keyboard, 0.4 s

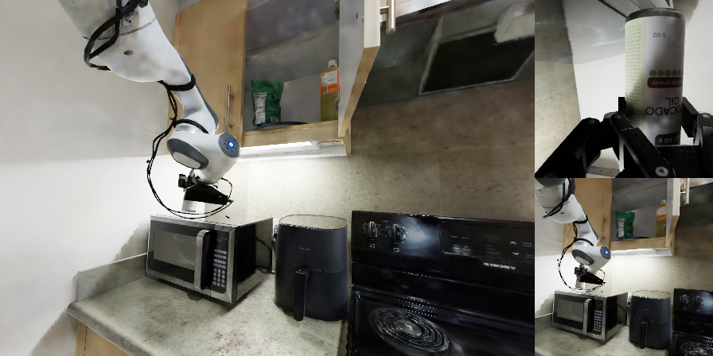R -293 -3 740, -56 35 75, -82 -13 -55, 53. Camera 399, 0 -8 100, 100 -3 0

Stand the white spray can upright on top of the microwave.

> a13 f6 w55 i5 q2 l1 x40
